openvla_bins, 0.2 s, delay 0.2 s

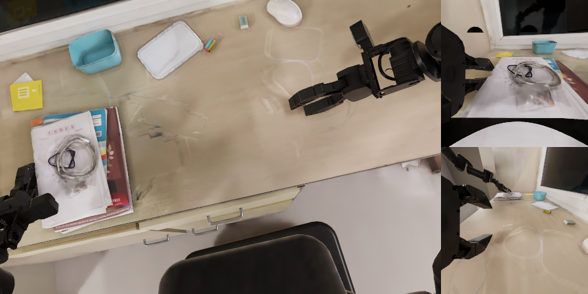R 194 -97 853, -75 31 58, 63 10 77, 78. L -515 64 941, -17 -60 78, 25 74 62, 19. Camera 879, -12 -26 -96

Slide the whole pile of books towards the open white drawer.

128 128 128 128 128 128 183 146 121 128 128 129 131 43
